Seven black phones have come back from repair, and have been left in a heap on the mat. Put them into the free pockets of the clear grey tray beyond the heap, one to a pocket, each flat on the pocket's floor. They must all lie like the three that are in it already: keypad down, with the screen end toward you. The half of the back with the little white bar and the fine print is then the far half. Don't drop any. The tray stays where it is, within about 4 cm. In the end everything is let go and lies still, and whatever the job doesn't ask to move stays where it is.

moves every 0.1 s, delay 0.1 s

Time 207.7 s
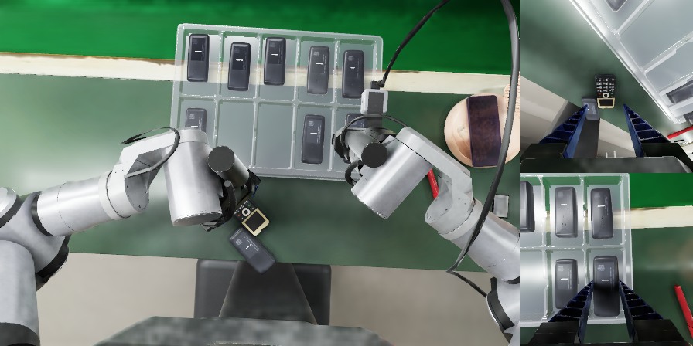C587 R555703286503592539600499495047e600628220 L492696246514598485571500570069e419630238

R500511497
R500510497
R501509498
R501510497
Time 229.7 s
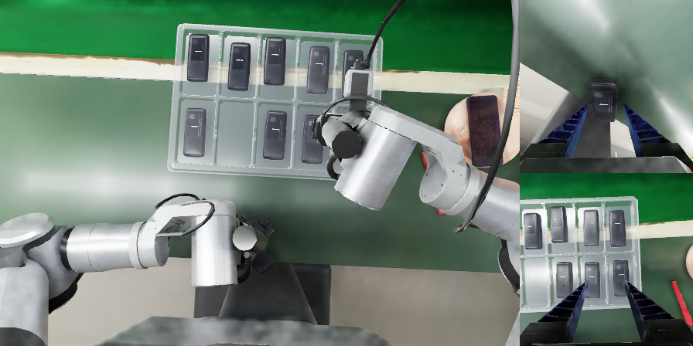C587 R543688289503593538600500493067e598618237 L499710223514598486571500570063e423638228

L501500498499500500473
L501500499499500500484
L500500499500500500484
L500500499500500499484
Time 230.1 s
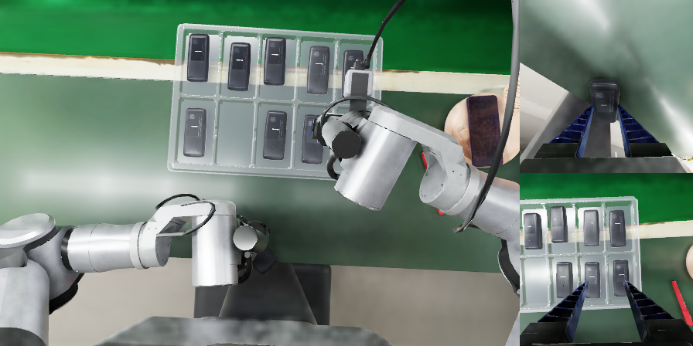C587 R543688289503593538600500493067e598618237 L499710223514598485571500570047e423638228

hold
hold
hold
hold
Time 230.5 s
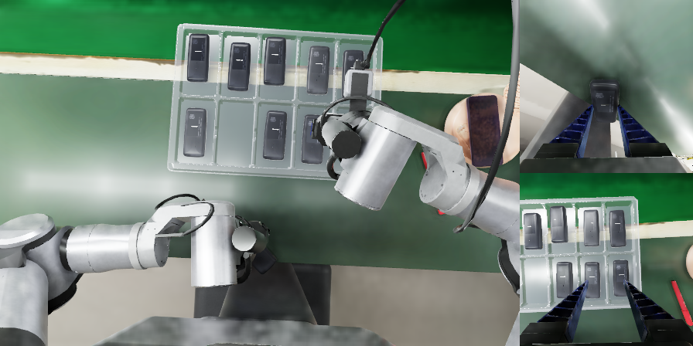C587 R543688289503593538600500493067e598618237 L499710223515598485571500570047e423638228

L500481500499503500490
L500463502499507501490
L500461521498512500490
L498468533496516500490
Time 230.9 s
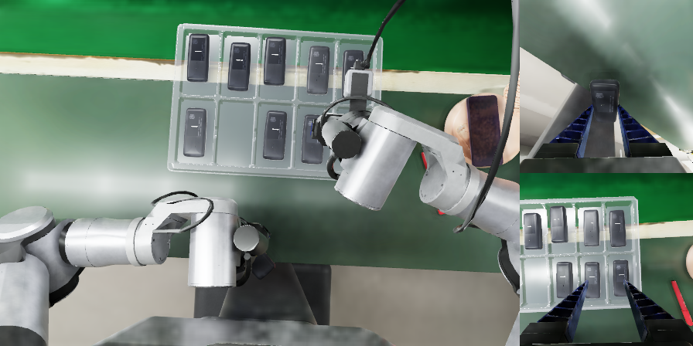C587 R543688289503593538600500493067e598618237 L499701222512597481576503565047e424636232

L494484544498514501490
L495495543499511500490e505476534
L493499541499510500490e504476531
L494500527501506501490
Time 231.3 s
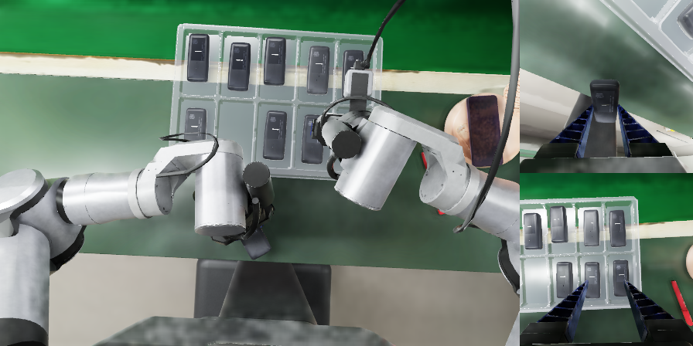C587 R543688289503593538600500493067e598618237 L497695236508596473588506547047e427629245

L495500525501506501490
L495499531501510500490
L493499541502511500490e508480521
L496499525502506500490e504484515
